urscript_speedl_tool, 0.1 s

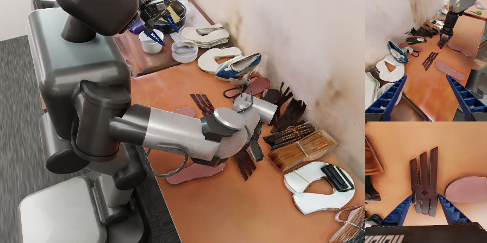R 232 925 537, 0 100 0, -91 0 -41, 68. L -53 657 925, 66 65 -39, -50 0 -87, 100. Camera 958, 0 80 59, 100 0 0

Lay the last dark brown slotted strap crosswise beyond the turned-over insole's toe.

speedl(in_tool([-0.002, -0.001, 0.015, 0.00, 0.00, 0.00]), a=5) # right
rq_move(129) # right
speedl(in_tool([0.000, 0.000, 0.000, 0.00, 0.00, 0.00]), a=5) # left
rq_move(0) # left
